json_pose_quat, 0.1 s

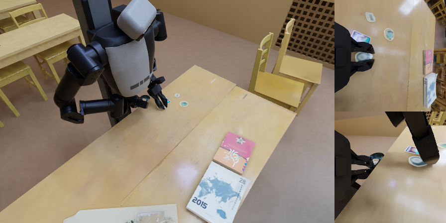R -97 132 -31, -18 63 -75, 21 -72 -66, 6. L 87 180 12, 62 2 -79, 4 -100 1, 21. Camera 720 -579 1017, -43 53 -73, 78 63 0
{"right": {"position": [-0.097, 0.132, -0.031], "rotation": [0.348, -0.927, -0.131, 0.048], "gripper": 0.006}, "left": {"position": [0.087, 0.180, 0.012], "rotation": [0.002, -0.945, -0.018, -0.327], "gripper": 0.021}}

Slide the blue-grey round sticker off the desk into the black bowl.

{"right": {"gripper": 0.000}, "left": {"position": [0.069, 0.180, 0.010], "rotation": [0.001, -0.948, -0.015, -0.318], "gripper": 0.020}}
